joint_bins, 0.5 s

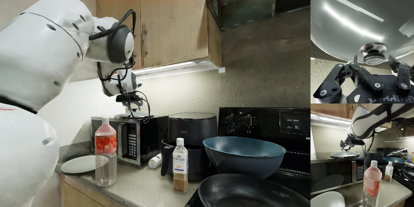R joints 6 32 24 -82 -26 152 20, 779 359 280, 61 25 -75, -37 93 0, 71. Camera -39 -291 316, 86 51 0, 51 -86 -1

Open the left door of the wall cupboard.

128 129 128 129 128 128 128 205
